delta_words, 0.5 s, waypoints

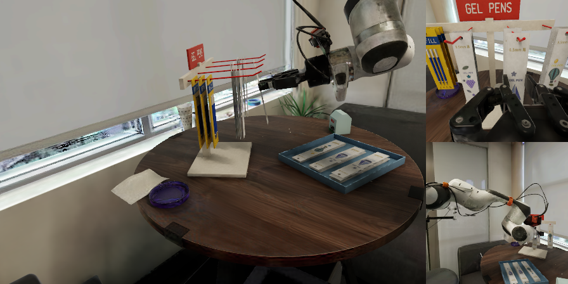R 123 175 773, -96 20 21, 22 3 98, 32. Camera 386, -4 39 92, 100 9 0

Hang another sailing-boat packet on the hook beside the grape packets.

R left 42 down 4 away 12 tipaway 4 ccw 1 tipleft 11 close 32
